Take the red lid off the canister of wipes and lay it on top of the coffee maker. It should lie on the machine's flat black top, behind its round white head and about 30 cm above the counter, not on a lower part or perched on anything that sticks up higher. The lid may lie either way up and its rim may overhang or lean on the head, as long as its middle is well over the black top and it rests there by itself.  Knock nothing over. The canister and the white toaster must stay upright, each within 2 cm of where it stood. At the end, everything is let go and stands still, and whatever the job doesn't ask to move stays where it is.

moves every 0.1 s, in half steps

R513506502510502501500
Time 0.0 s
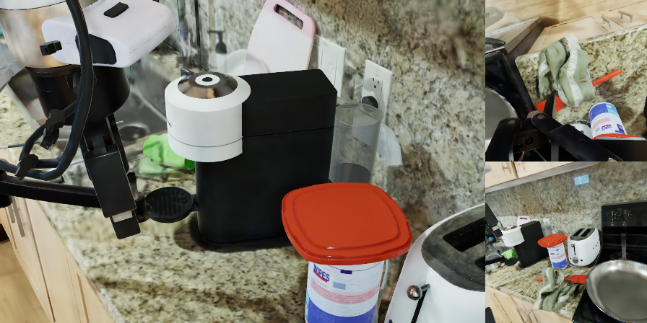C533 R470592367513599505468499595088e354515308

R526512506519504501500
R547522510534508503500
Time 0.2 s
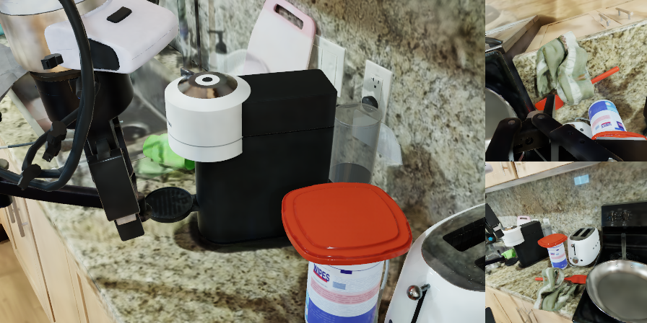C533 R472592367514599509470495595088e355514307

R563532512547508505500
R571538515552510507494
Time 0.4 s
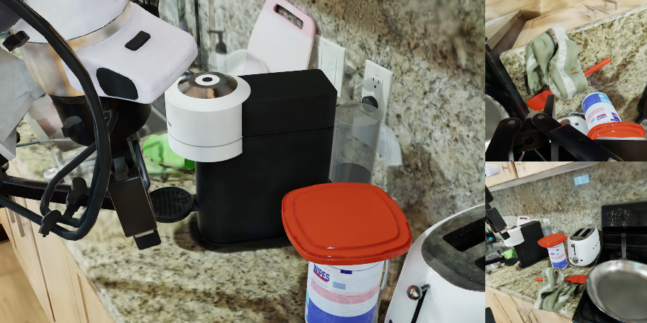C533 R476594367513597520473484595088e358513307

R574542517554510506494
R575542519554510506494
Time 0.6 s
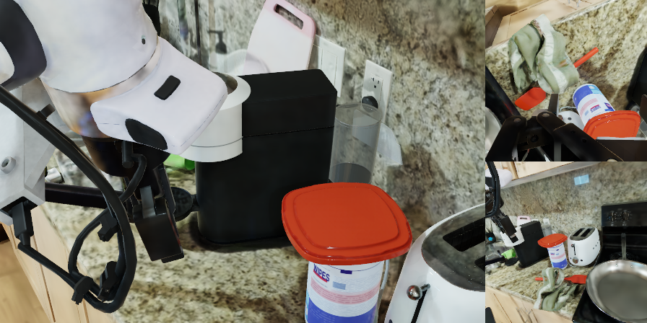C533 R481597368513593533476470592082e363511306

R575540522554510506500
R576540521554510506500
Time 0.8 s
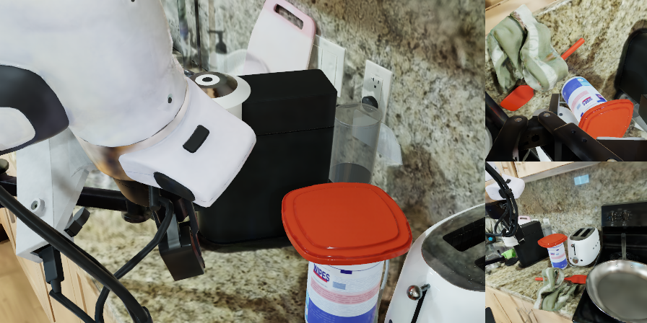C533 R486600369512588546479457588081e369509304

R578540520553510504500
R580542519553510504495
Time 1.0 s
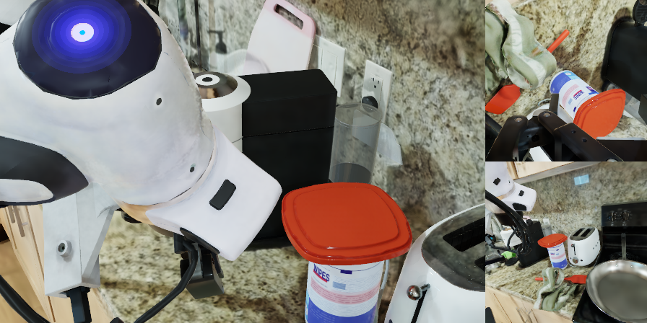C533 R491603370512581558483444581080e376507303

R583540519552510502495
R587538519552512502494
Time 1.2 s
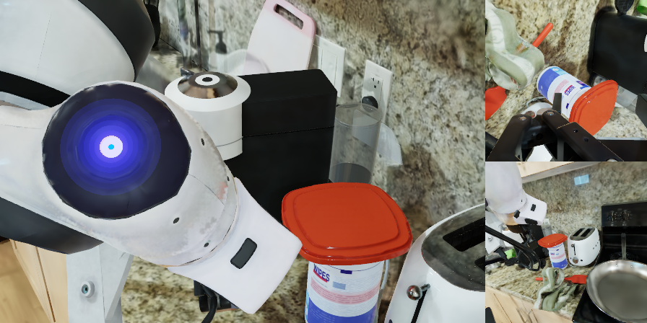C533 R494606371512574566485435575076e382506302

R592540516549512502500
R591542517549512502500
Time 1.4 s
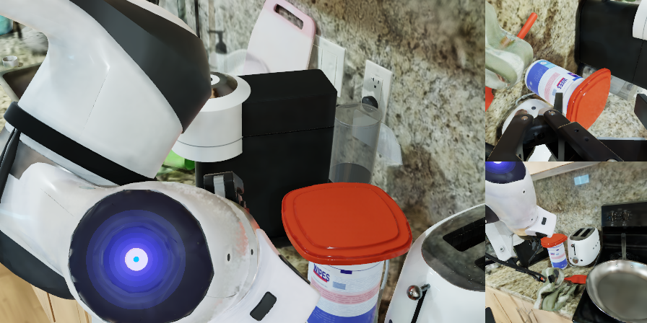C533 R499608372515564575489425565074e390505304

R592542519549510502500
R593546518549510502500
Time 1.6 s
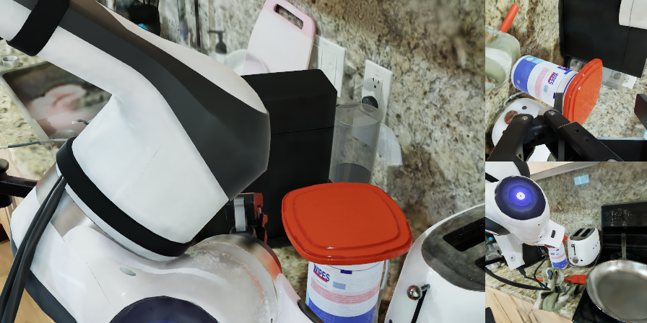C533 R504612374517550585493415551074e401505309

R593552518549510502500
R592560516548510500494
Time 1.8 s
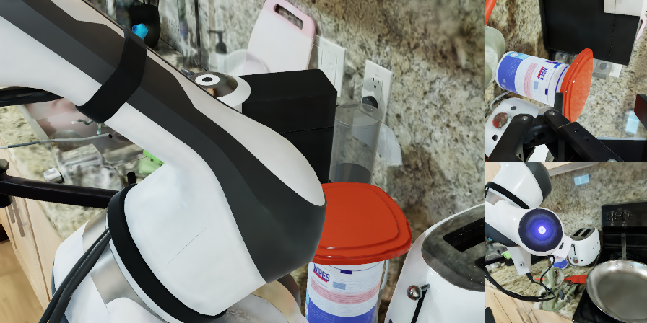C533 R508613375518540590495409542074e408505314

R585564516544510500494
R569556508532508500495
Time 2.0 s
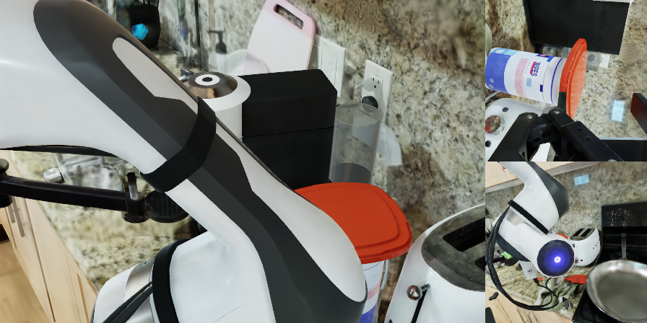C533 R514618377521527594498404528068e421509325

R559552506528506500500
R551540508527506498500
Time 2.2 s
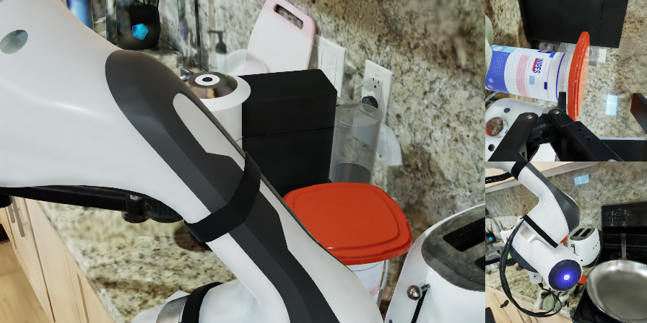C533 R517622378523521595499402521068e429513330

R544530509527506498500
R539526508524504498500
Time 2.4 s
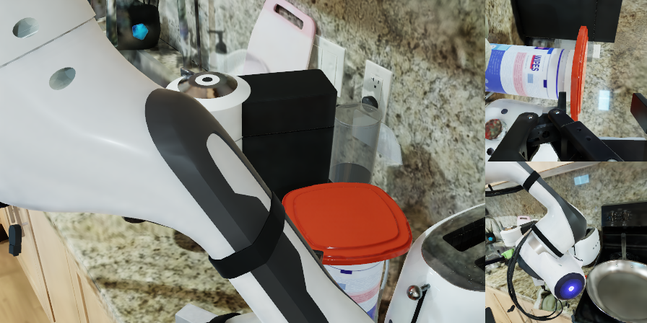C533 R519625378524515596500401515068e434517333

R531520505517504497500
R527516503515504498500
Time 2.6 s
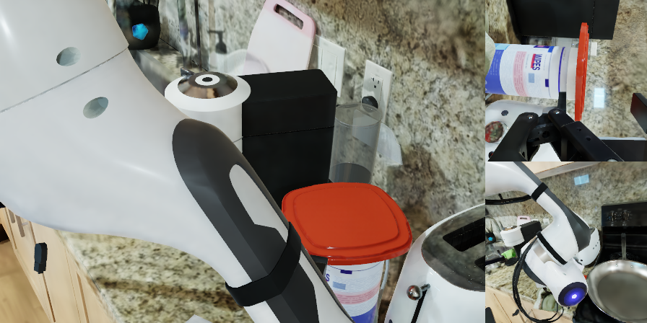C533 R520627379525511596500401511068e438520335

R523512503515504498500
R521508504517504497500
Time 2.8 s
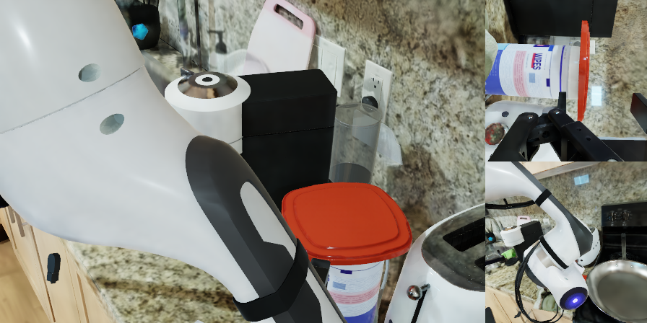C533 R521628379525508596501400508068e441522336

R521510504517504497500
R518512503514504496500
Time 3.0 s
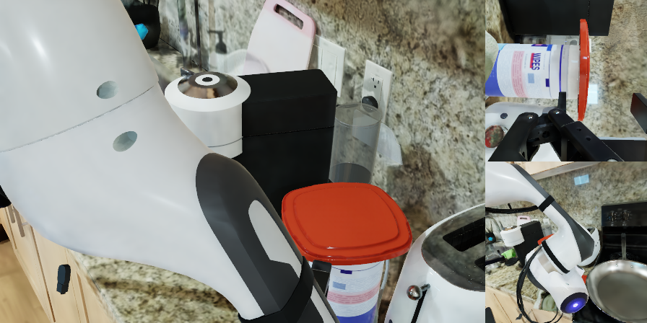C533 R521629380526505596501400505068e443524337

R517508502511502496500
R516502500507502496500
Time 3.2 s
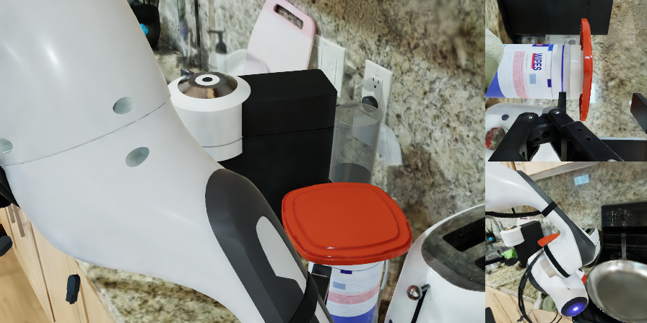C533 R521630380526503596502400503068e445525337

R516496500507502496500
R515492498504502495500
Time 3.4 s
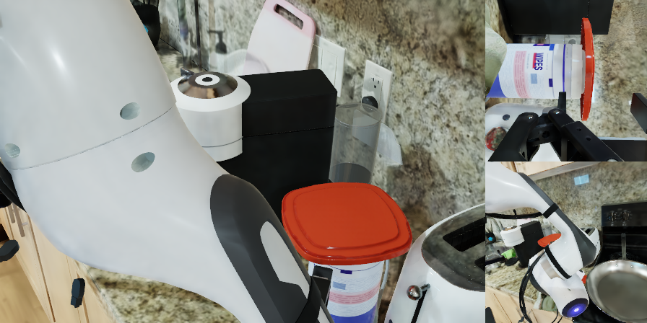C533 R521631380526503596501400503068e445526337

R513490499504502495500
R512492497
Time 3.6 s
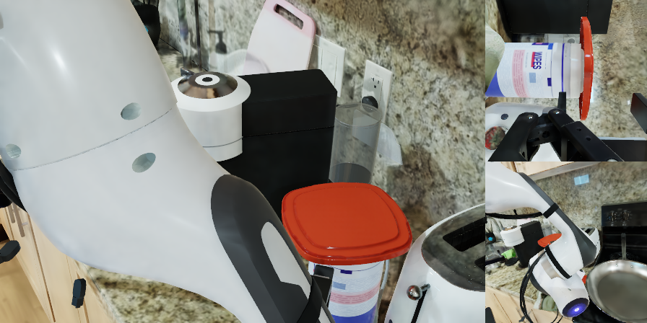C533 R522630380527502596501400502068e445526337

R511494498
R506498499
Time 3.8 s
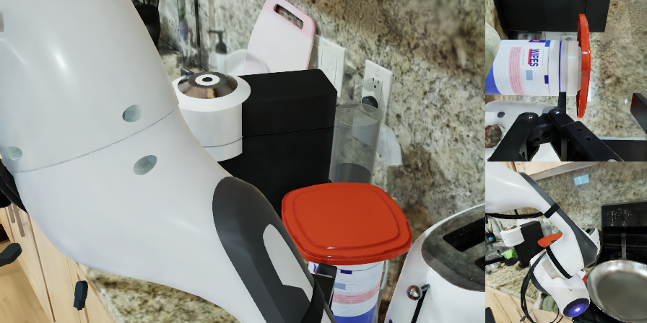C533 R523630380527501596500400501068e446526337

hold
hold
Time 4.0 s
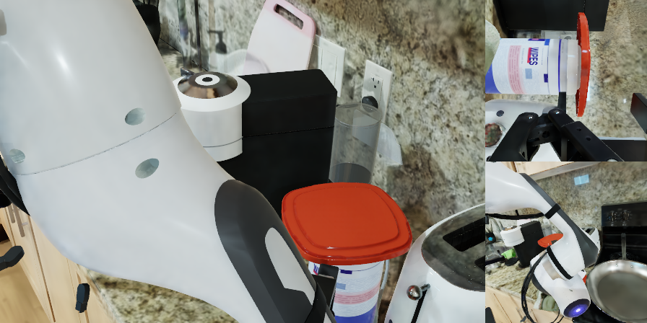C533 R523630380527501596499400501068e446526337

hold
hold
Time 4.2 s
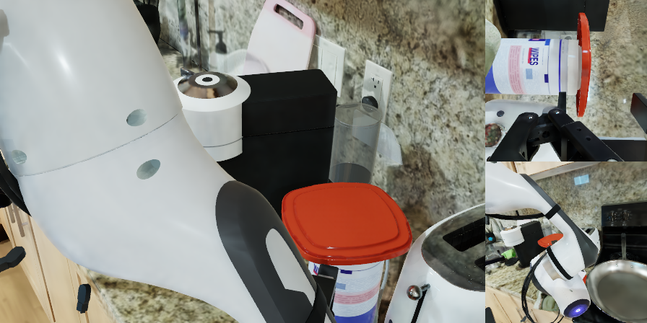C533 R523630380527501596499400501068e446526337

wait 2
R497500518
R496500537
R496500565
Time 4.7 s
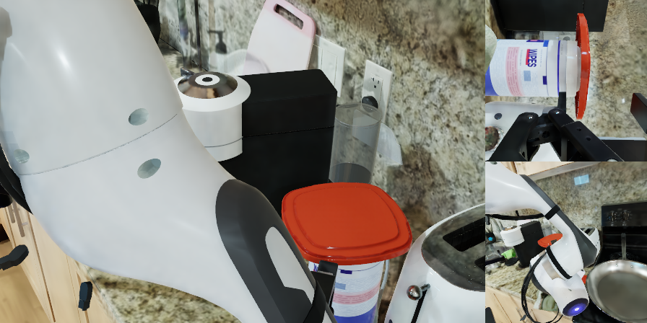C533 R523630381527500596499400500068e446527337

R496504585
R496506574
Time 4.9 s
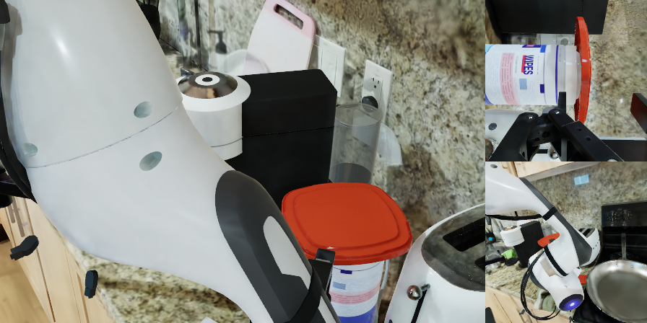C533 R523630388527498596499400498068e446527339

R501504566
R507502556
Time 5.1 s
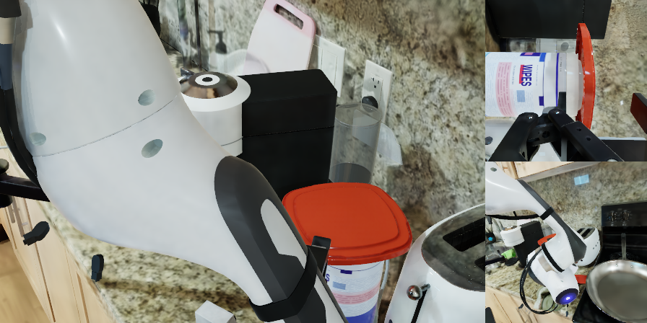C533 R523630394527498596499400498068e445527341

R511502542494502501495
R509504532495502503495
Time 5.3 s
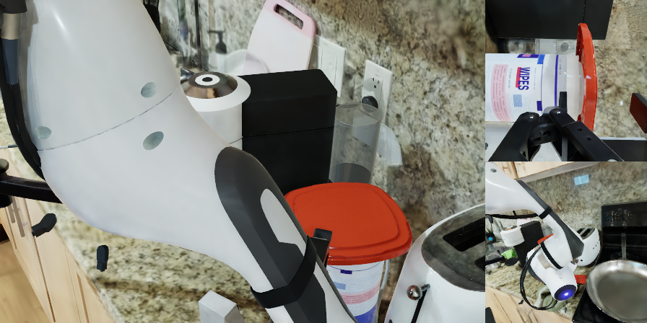C533 R523630397527498596498400499064e445527342

R506504522495500503490
R505504513495500503494
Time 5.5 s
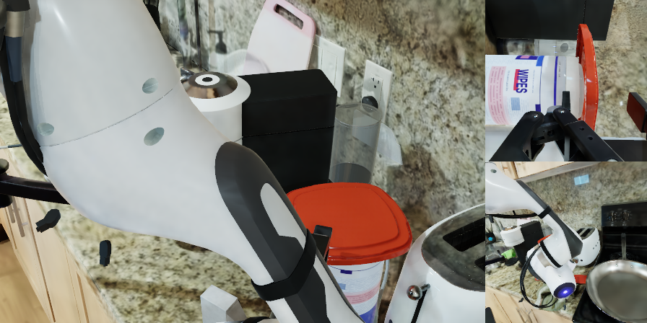C533 R524630398527498596498400499061e445527342

R504504507495502503485
R502504503495502503490
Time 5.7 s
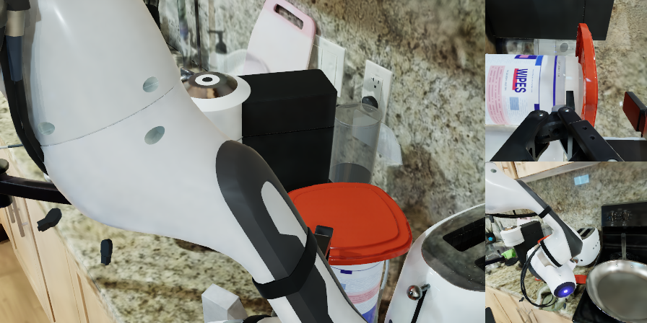C533 R524629398527498596498400499050e445527342

R500504504496502505460
R500504504496500505460
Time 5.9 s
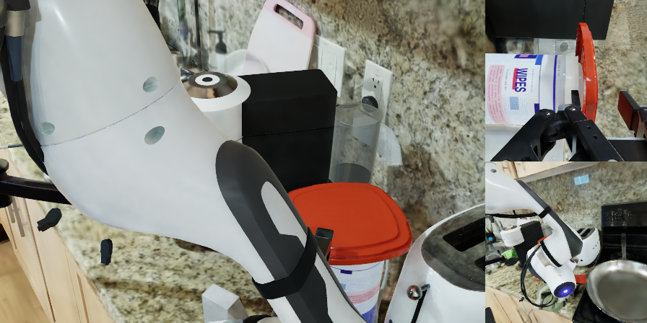C533 R524629398527498596498400499044e445527342

R499502503496500505460
R499500503496500505466
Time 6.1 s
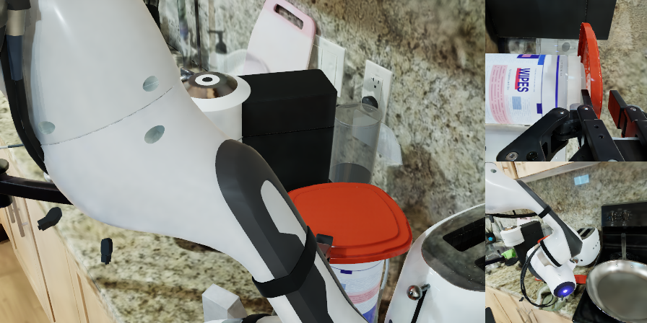C533 R524630398527499596498400500025e445527342

R499494503498500504476
R501486502499500503485
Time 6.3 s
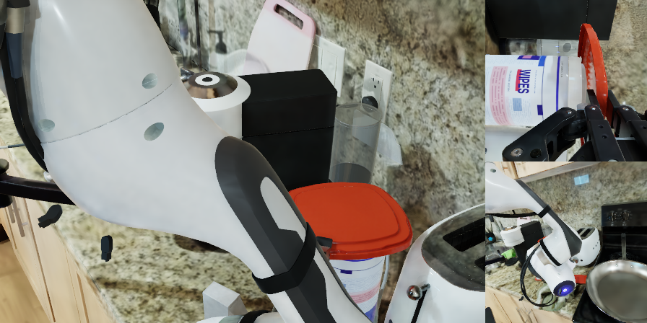C533 R524630399527500596499400500013e444527343

R499480498498500501487
R498474497498502501487
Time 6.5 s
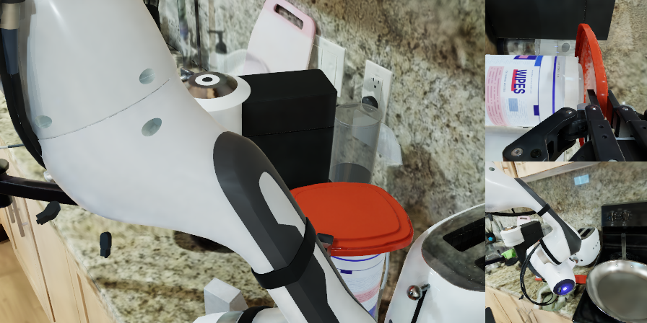C533 R524629399527499596499400500013e444526342

R497464495498500501487
R496454493
